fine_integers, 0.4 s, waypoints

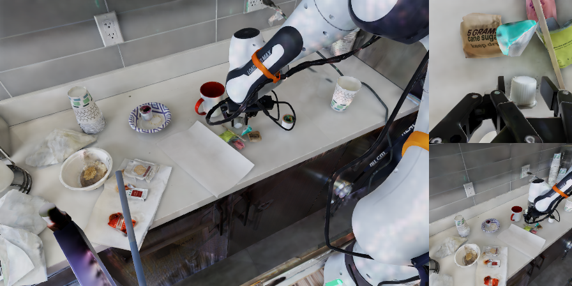R 571 28 29, 1 -2 -100, 27 96 -2, 46. Camera -22 374 747, 58 -25 -78, -39 -92 0
57073,2817,2887,4280,31041,-291,4649

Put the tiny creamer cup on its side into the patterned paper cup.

57593,2998,2341,4399,31098,41,4731
